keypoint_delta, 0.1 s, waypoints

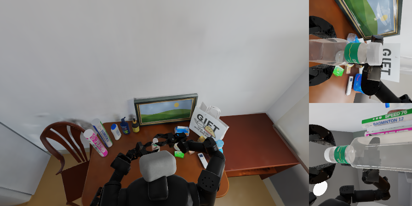R -25 991 495, -89 -35 -29, 31 0 -95, 41. L -18 1107 499, 82 35 46, 49 0 -87, 51. Camera 1296, -2 74 67, 100 3 0

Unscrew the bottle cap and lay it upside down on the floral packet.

R496496512518500442496501522 L499499500480501538519501467
